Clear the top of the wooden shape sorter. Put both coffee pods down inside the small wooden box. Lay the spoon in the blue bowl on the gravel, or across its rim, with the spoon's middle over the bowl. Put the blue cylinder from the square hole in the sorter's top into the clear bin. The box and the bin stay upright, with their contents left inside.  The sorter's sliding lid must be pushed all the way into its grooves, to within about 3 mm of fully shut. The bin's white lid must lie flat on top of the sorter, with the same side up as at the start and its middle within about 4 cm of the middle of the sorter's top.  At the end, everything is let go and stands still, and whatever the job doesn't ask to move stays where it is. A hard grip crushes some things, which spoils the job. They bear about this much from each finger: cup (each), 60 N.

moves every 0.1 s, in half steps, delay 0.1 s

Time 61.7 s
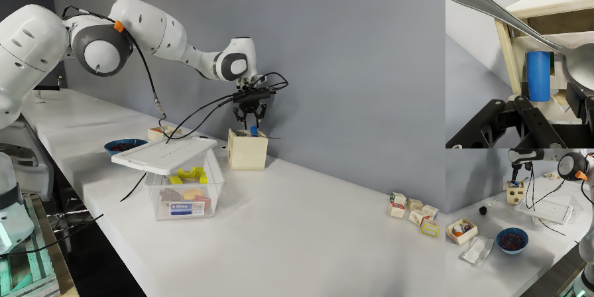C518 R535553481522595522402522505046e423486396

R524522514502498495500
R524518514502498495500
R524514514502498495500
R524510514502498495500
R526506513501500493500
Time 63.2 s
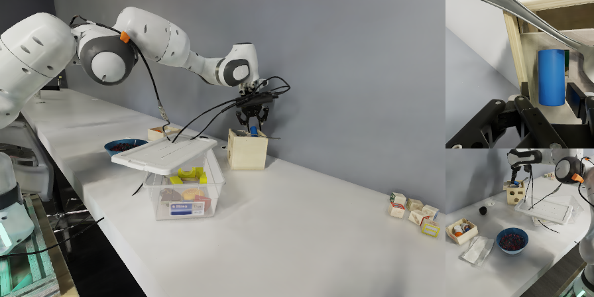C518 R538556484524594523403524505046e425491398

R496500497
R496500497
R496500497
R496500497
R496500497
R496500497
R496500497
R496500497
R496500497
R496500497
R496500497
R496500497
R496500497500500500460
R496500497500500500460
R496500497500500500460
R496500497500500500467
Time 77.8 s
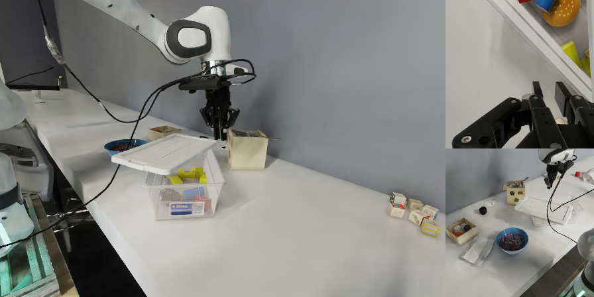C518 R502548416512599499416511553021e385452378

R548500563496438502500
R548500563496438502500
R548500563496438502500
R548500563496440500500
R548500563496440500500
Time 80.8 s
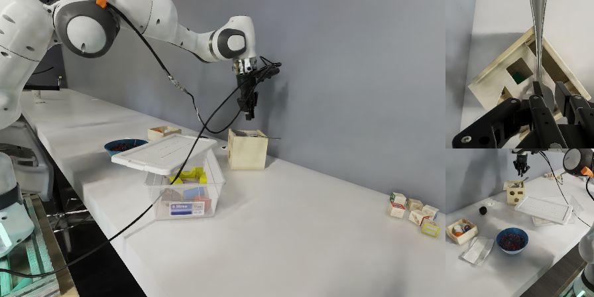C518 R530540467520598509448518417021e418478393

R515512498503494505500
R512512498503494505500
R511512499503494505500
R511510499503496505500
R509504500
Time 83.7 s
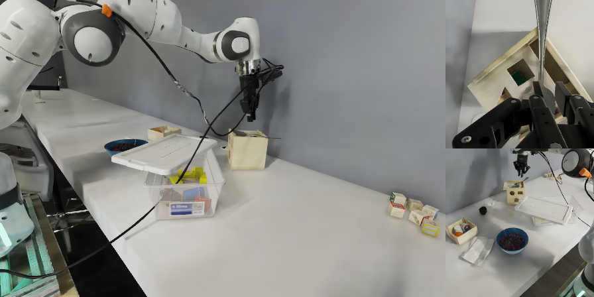C518 R531541467517598511450518415021e420481393

hold
R504500503
R504500503
R504500503
R506526506
R508546507500498500500
R509560509
R511562508
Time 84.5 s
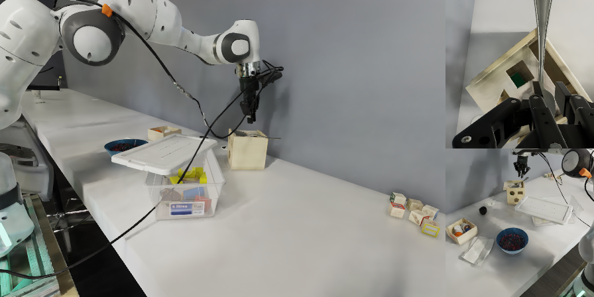C518 R532544467517598510450518415021e421481393

R512548509
R512540509
R512534509
R514530508
R514530508
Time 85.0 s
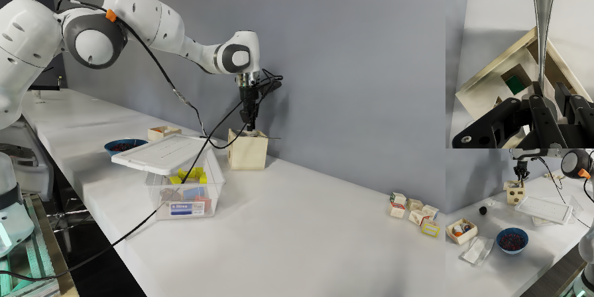C518 R532552467516598511450517415021e422483393

R515530510
R515526510
R515526510
R515526510
R514522508
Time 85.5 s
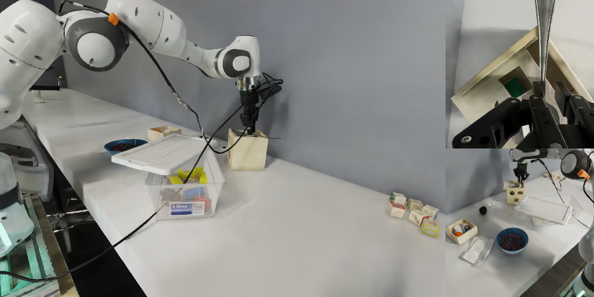C518 R533555468516598511450518415021e422484393

R514518508
R511514508
R511510508
R511510508
R511510508
R511508508
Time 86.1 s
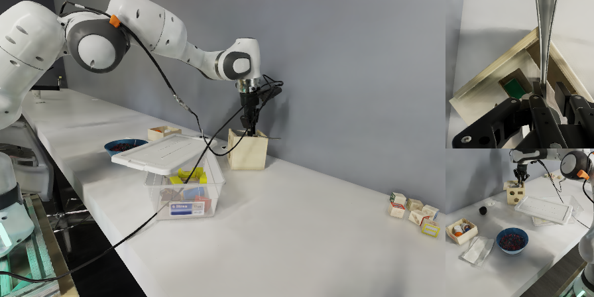C518 R533557468516598511450518415021e423485394

R509506509
R508502507
R507498505
R506496503
R503496501
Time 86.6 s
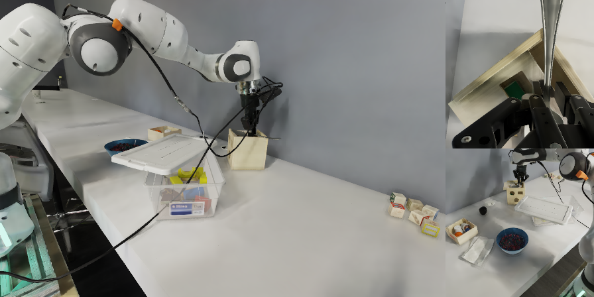C518 R534558469517598510451518414021e424486394

hold
hold
R496500500
R494500501
R495500498
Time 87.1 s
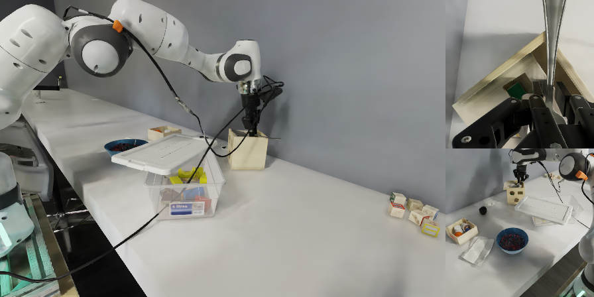C518 R535558469517598511451518415021e424487394

R496500497
R496500497
R495500496
R496500497
hold
hold
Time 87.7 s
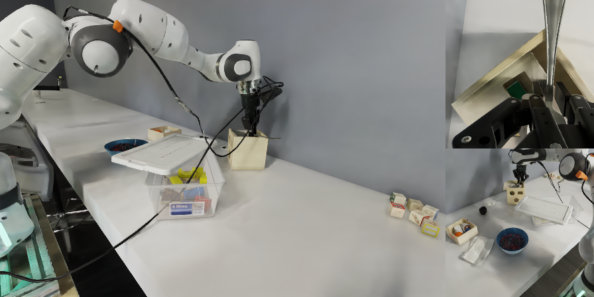C518 R534558469517598511451518415021e424487394

hold
hold
R499498498499498498478
R499498498499498498478
R499498498499498498482
R499498498500500500491
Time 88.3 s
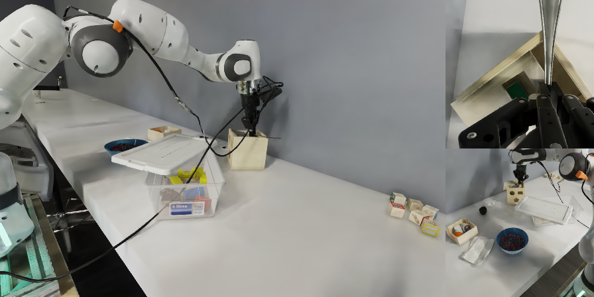C518 R534558469517598510451518415009e424487394

R499500498500500500492
R499500498500500500492
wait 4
R499452498
R499404498
R499406498
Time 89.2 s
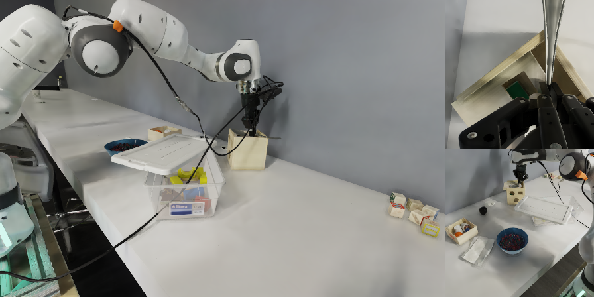C518 R534557469517598510451518415008e424487394

R498428501
R497464506
R496494509
R498504508
R498504508
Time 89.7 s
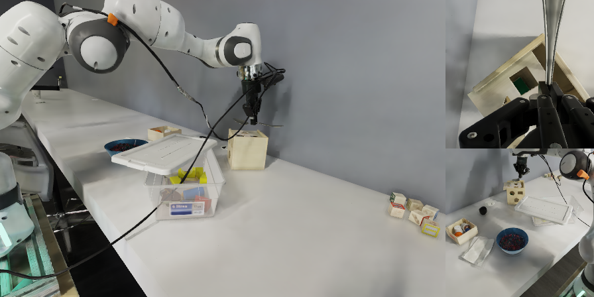C518 R534545468518598510450518415008e422485395

R499504507
R501502506
R503502505
R505500502
R505500502
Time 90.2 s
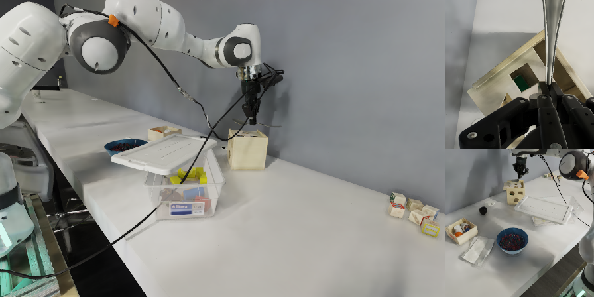C518 R534546469517598510451517414008e422485395

hold
hold
hold
hold
hold
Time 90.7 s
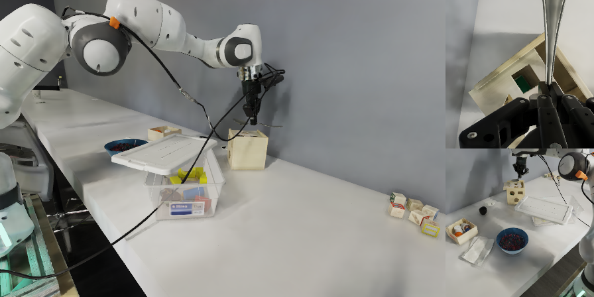C518 R534546469517598511451518415008e423486396

hold
R493500504e496492497
R477498520e489484504
R449498544498504501492e476472511
R417498569496506500492e460456519
R381496586493512499492e440436524
R345494592490516499492e419416524
R318494589489522497492e400400518
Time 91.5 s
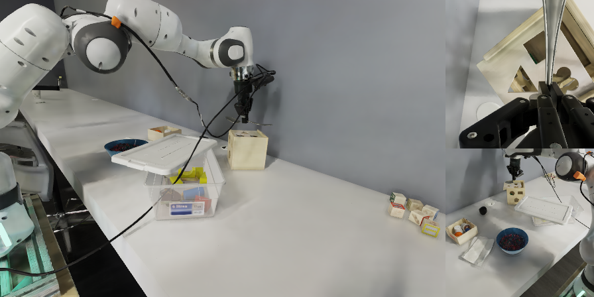C518 R524546482515598510450516415008e419484400

R297496575488526495492e385390511
R283502553490532494492e371384498
R272508530492536493492e359380484
R266512501492540490492e350382468
R262516474494542489492e345384451
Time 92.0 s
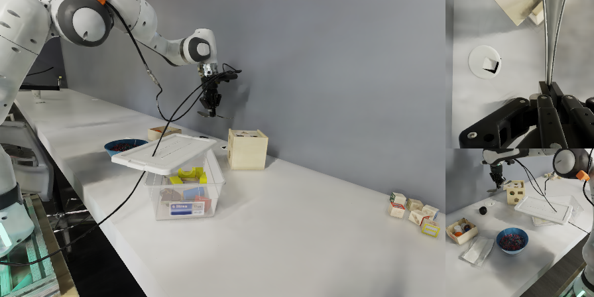C518 R487546503515599502439511422007e402471406

R263520448497546490492e342390434
R271526425501548490492e344400415
R281530406504548491492e349410400
R293534390507548492492e359422386
R305538379510548492492e374434375
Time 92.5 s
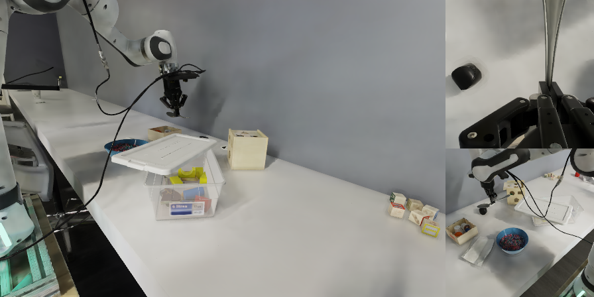C518 R449548502516599496423510437007e382457402

R321542375511546494492e389448369
R341546373511544496492e404458368
R362546378511540496492e419470373
R382546385511536496492e434478381
R401542399511530496492e447486392
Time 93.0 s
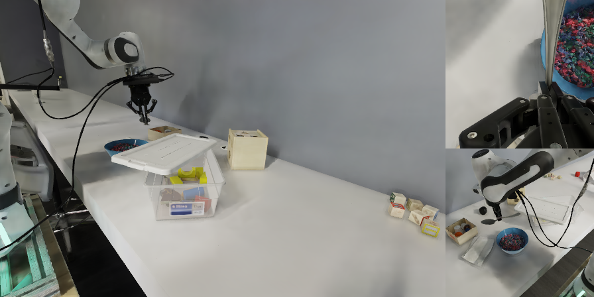C518 R415555486515599493408512462007e364449386

R421534415511524499492e458490407
R445526434510516497492e468494426
R468518454510510497492e476496445
R482514467507506496492
R488512475507504496492
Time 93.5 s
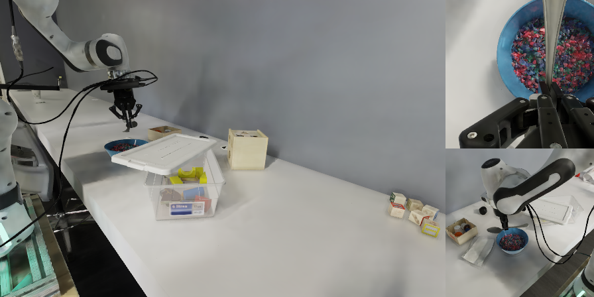C518 R404559476514599494405512473007e359447375

R490512478505504497492
R491512480505504497492
R491512480504504495492
R491512480
R494510481
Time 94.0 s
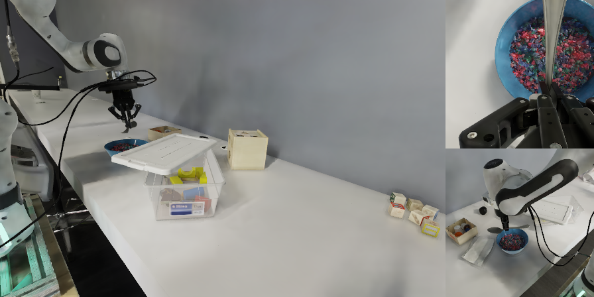C518 R404559475514599496404513475007e359447374

R497508486
R501504493
R504502498
R504500503
R504500503
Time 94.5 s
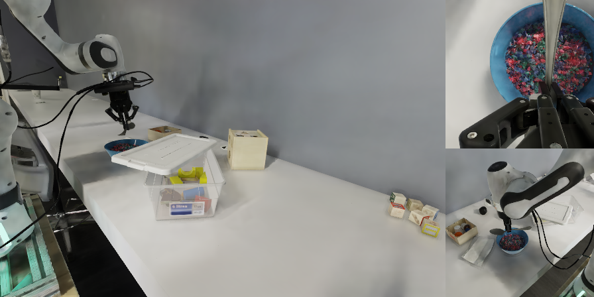C518 R403560473516599496404514475007e358447371

R504500503
R504500503
R504500503
R504500503
R504500503
R504500503
R504500503
R504500503
R502500504
R502500504
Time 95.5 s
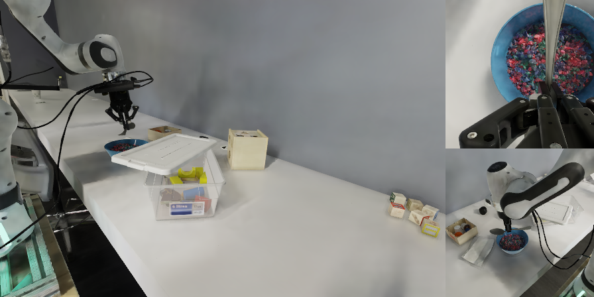C518 R403560473516599496404515475007e357447371

R500500504
hold
hold
hold
hold
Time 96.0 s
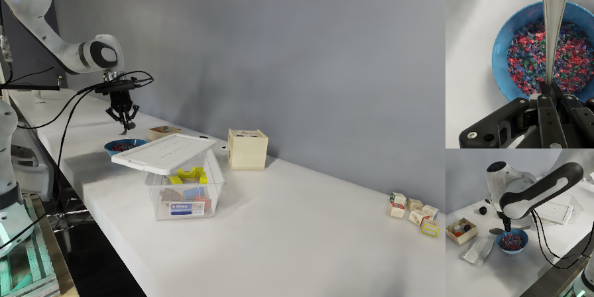C518 R403560473516599496404515475007e358447372

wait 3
R500522496
R501540493
R501554493501500502492
R502558495
R502554495
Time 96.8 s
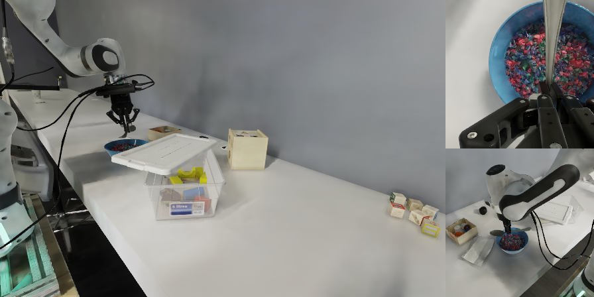C518 R403564473515599495404514475007e359447374

R500538496
R500530496506500499492
R499526498506500499492
R498526496505500497492
R500526496
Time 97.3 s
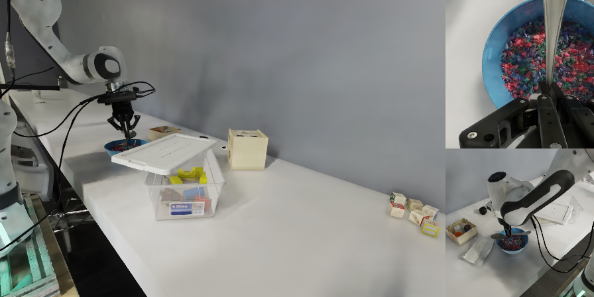C518 R403570473515599495404513475007e360447377

R498526496
R498526496
R498520496
R498516496
R498510496
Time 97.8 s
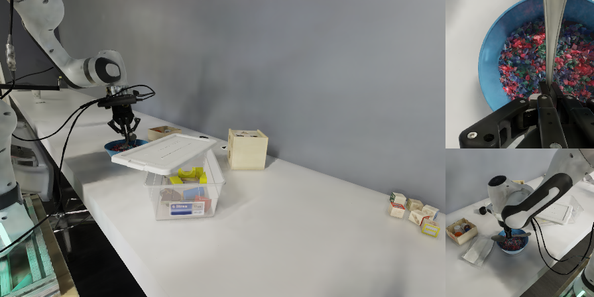C518 R403573473515599495404513475007e361447379

R498508496
R498508496
R498506496
R498506496
R500502496
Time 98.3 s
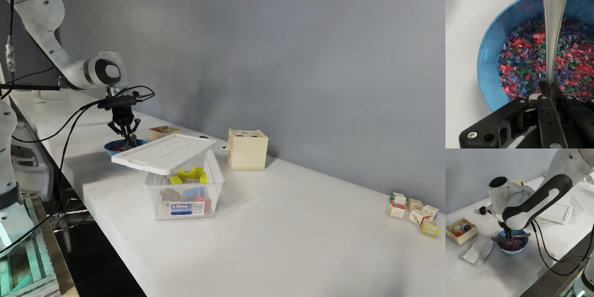C518 R403574473516599496404514475007e361447379

R499500494
R499500494
R499500494
R500500496
hold
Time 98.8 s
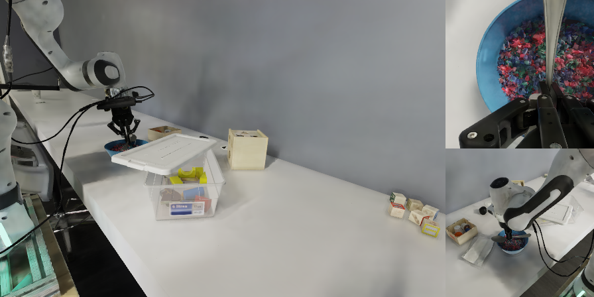C518 R403574473516599497404515475007e361447379

hold
R500498500500500500516
R500498500500500500516
R500498500500500500516
R501496502500500500507
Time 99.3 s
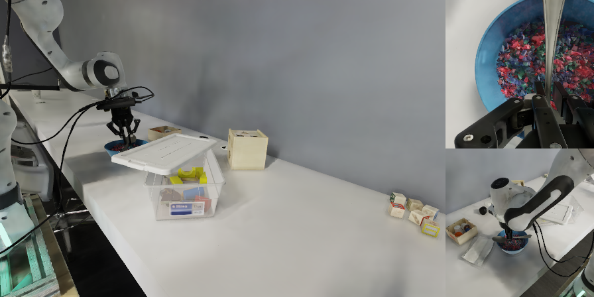C518 R403575472516599497404515475020e361447378

R501496502
R501496502
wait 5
R500470500
R500442500
R500414500
R497398499
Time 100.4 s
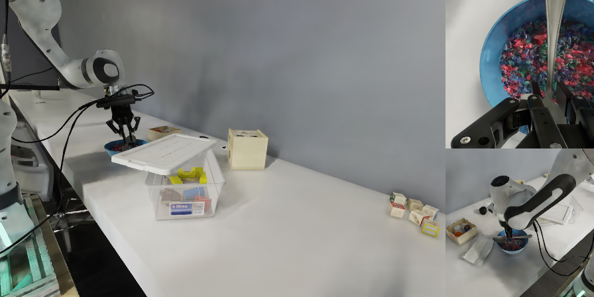C518 R404571473517599497404516476024e360447376

R493422499
R487452498498496505500
R486482499498496508500
R484498500496496509500
R484504500495496507500
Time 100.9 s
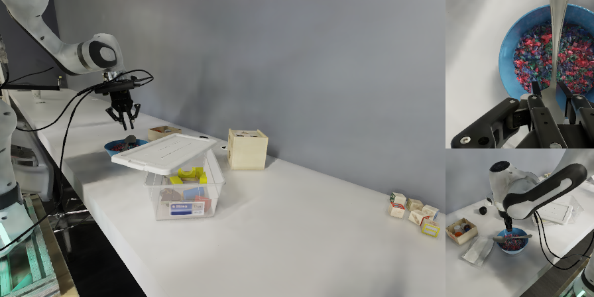C518 R405559472519598499404518477024e357447370

R486504499495496507500
R489502501497498506500
R493500504
R498500505
R501500506
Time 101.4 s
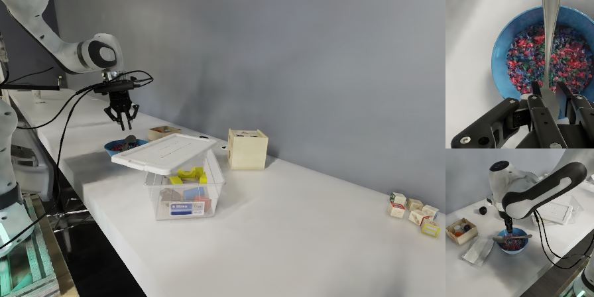C518 R403560472516599497404515475024e357447370

R503502505
R502504504
R501504502
hold
hold
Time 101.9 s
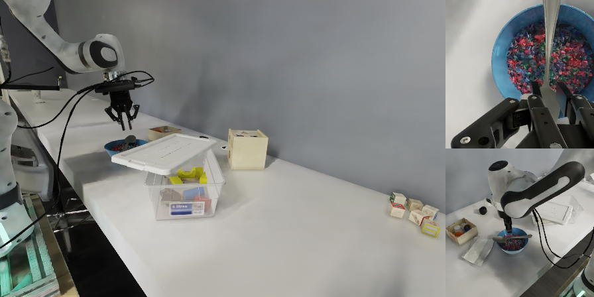C518 R403560472515599497404514475024e357447371

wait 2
R505496504e500500500
R518490520504500500500e505500513
R539482542507502501500e515500531
R567476568511504503500e526502552
R599472592514504504500e541506578
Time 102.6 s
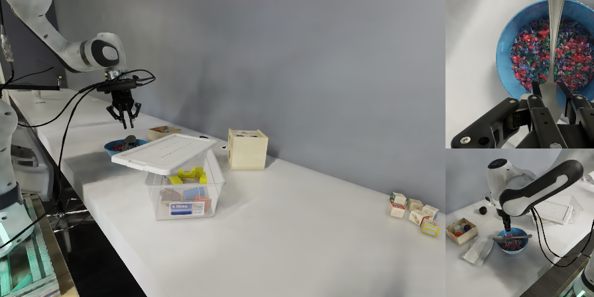C518 R404558474515599498404514475024e358447371

R631470613516506505500e555512600
R660470629518506504500e570520614
R687472637522506502500e586530626
R713478638522508499500e599544630
R736482630524508498500e610556629
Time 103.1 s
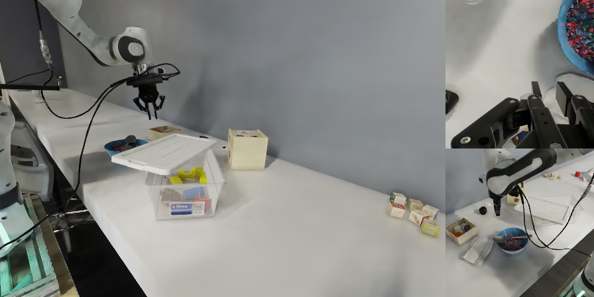C518 R429550493513599508403514481024e367449386

R677494597517506498500e587548596
R685498587519504497500e594558588
R697498581521504493500e600568582
R729494575525506491500e611582578
R753498557525506488500e623596574
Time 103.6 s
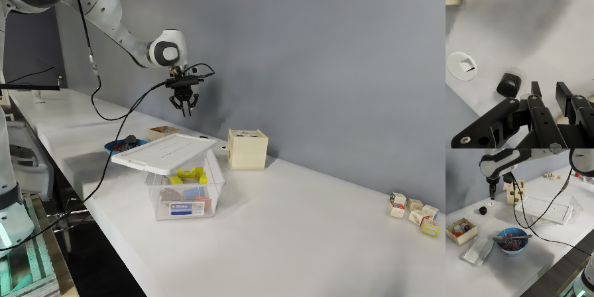C518 R461547506515597517402517487024e381456401

R758506538525506486500e626606563
R746512524524506485500e620610552
R723514512521506484500e612610541
R696512504518504483500e597604531
R666510500515504485500e581592522
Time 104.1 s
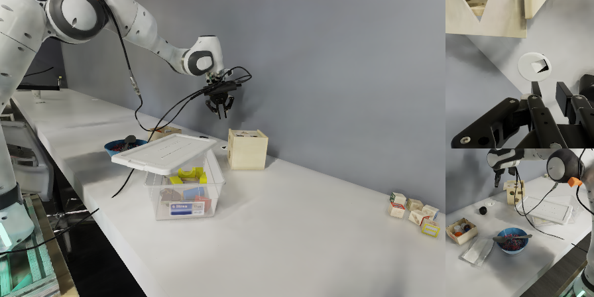C518 R503548509522594528403524494024e401471411

R632506500513502486500e565578514
R595502502512502489500e547560511
R561498507510502492500e529540507
R539496508508502493500
R527494508506502494500
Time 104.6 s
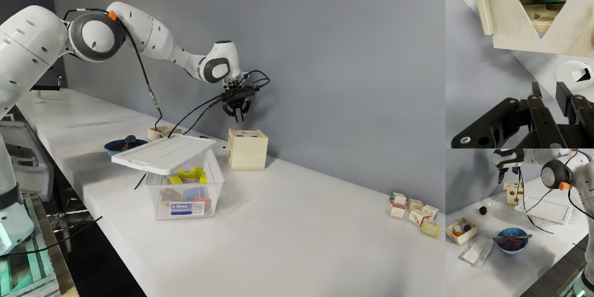C518 R524550507527591532405530497024e411483413

R523494504504500495500
R520496503504500495500
R519498501
R516500500
R512500498
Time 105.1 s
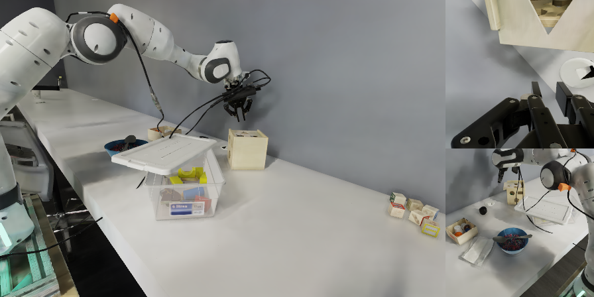C518 R525549508529590533405531497024e412484414

R510500497
R504498498
hold
hold
R496500502
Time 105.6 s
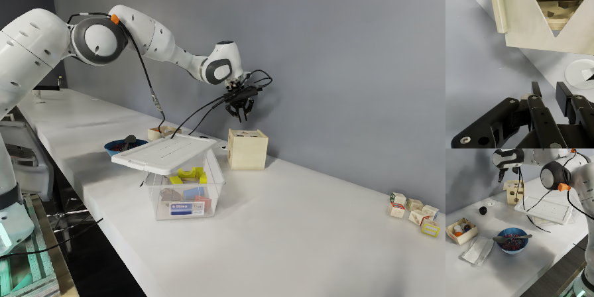C518 R527549507530589534405533498024e412485413

R496500502
R496500502
R496500502
hold
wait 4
R499530498500500500476
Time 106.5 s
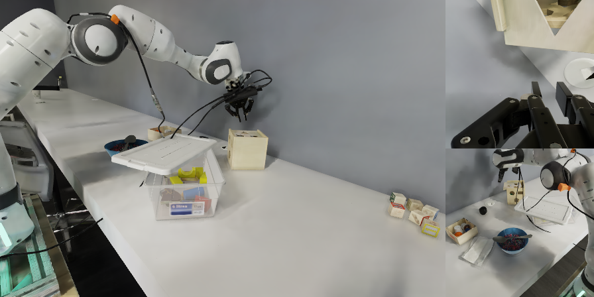C518 R527549508530589534405532498024e412485414

R499560498500500500476
R499582498500500500479
R498574496500500500489
R498554485
R499532473
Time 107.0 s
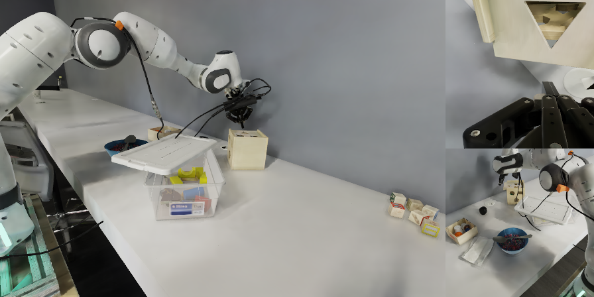C518 R527559508530589534405533498000e413487414

R499514462
R497504458
R494500455
R487494459
R482494464
